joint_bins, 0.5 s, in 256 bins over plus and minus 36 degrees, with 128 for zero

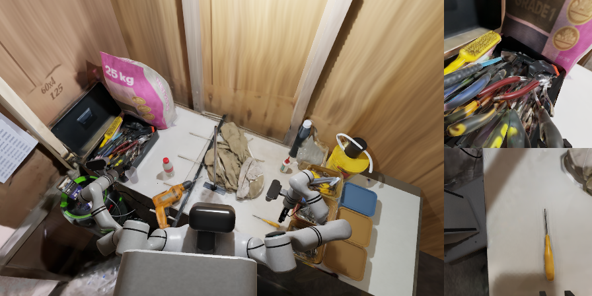R joints 24 72 -94 -106 -101 -115 148, 209 -317 134, -16 5 -99, 91 -37 -17, 27. L joints -5 -102 43 84 123 75 -156, 416 464 136, 76 -10 -64, 12 -95 29, 24. Camera -180 -49 1373, 51 3 -86, 8 -100 2

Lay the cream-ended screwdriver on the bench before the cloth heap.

128 128 128 128 128 128 128 109 133 127 127 135 126 130 129 0
